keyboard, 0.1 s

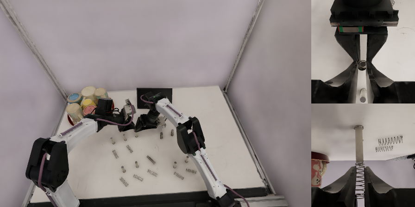R -126 787 501, -49 85 -19, 32 -3 -95, 14. L -142 739 496, 79 54 28, 33 1 -95, 15. Camera 859, -2 75 66, 100 3 0

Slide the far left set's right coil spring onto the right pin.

R> x14 L> x1
